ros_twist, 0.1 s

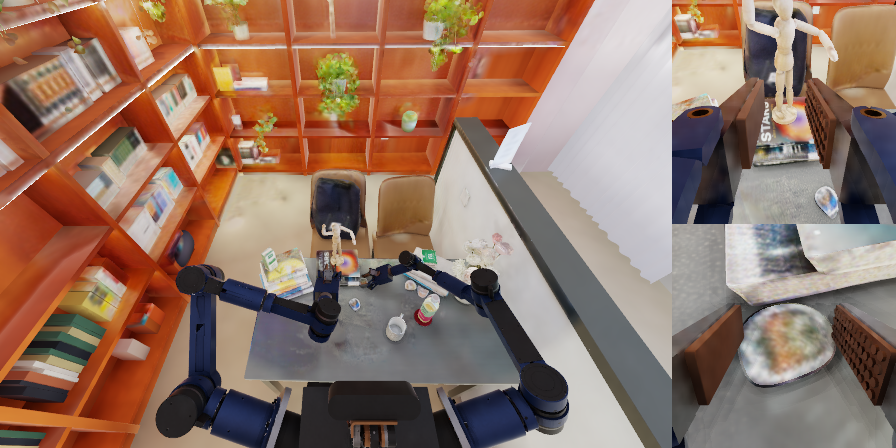R 607 -65 16, 13 68 -72, 98 -18 0, 52. L 463 93 383, 89 -6 -45, -7 -100 1, 25. Camera -75 57 1256, 66 1 -75, 0 -100 -2

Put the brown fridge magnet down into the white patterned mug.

right_twist: {linear: {x: 0.016, y: -0.008, z: 0.001}, angular: {x: 0.00, y: -0.02, z: -0.05}}
right_gripper: {position: 0.047}
left_twist: {linear: {x: 0.000, y: 0.000, z: 0.000}, angular: {x: 0.00, y: 0.00, z: 0.00}}
left_gripper: {position: 0.025}
